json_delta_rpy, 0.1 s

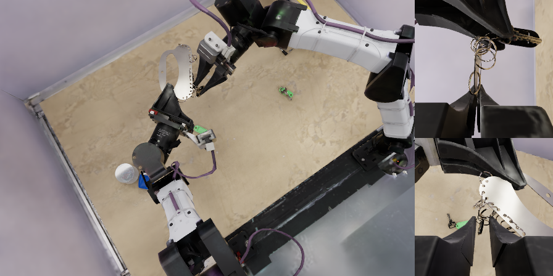R 401 115 220, -16 93 -33, 97 22 15, 18. L 428 177 235, 54 -84 6, -1 -7 -100, 2. Camera 159 252 809, 20 -14 -97, -55 -83 0

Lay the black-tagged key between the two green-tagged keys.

{"right": {"position": {"x": -0.7, "y": -2.3, "z": -1.3}, "rotation": {"roll": -1.2, "pitch": -0.2, "yaw": 0.0}, "grip": 0.07}, "left": {"position": {"x": -0.9, "y": -1.8, "z": -2.2}, "grip": 0.00}}
